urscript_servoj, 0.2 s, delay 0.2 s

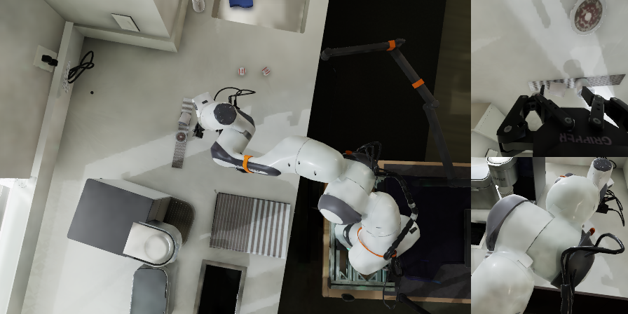R joints -53 39 23 -88 -10 145 -15, 666 -428 89, 34 -9 -93, 27 96 0, 77. Camera 508 -186 1429, 0 -8 -100, -100 -4 0
servoj([-0.9197, 0.6816, 0.3989, -1.5368, -0.1745, 2.5316, -0.2628])
rq_move(33)

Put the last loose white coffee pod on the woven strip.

servoj([-1.0086, 0.3463, 0.4229, -1.9683, -0.0967, 2.5269, -0.2481])
rq_move(35)
